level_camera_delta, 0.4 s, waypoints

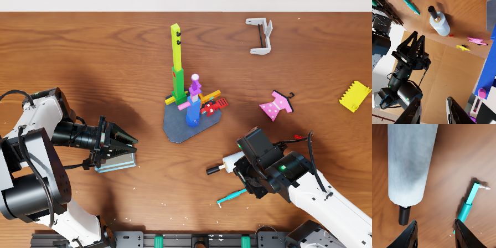R 150 826 147, -20 97 13, 54 22 -81, 30. L -136 749 209, 93 36 -8, -5 32 95, 21. Camera 909, 0 94 33, 100 0 0

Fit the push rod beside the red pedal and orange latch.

R511511469483521478499 L500500500500500500499
